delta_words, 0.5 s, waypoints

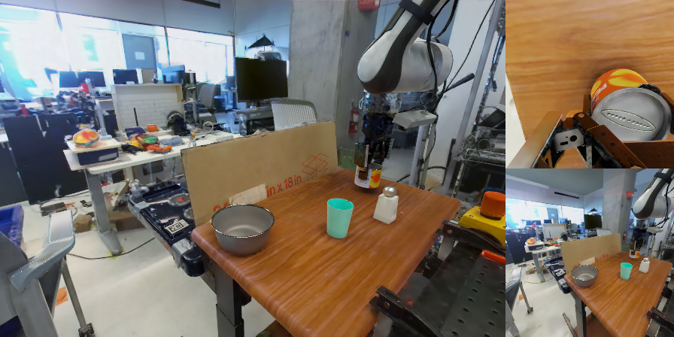R 323 246 636, 0 100 -1, -81 -1 -59, 65. Camera 294, 0 33 94, 100 1 0

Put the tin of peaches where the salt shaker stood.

R down 16 away 9 tipaway 0 close 40
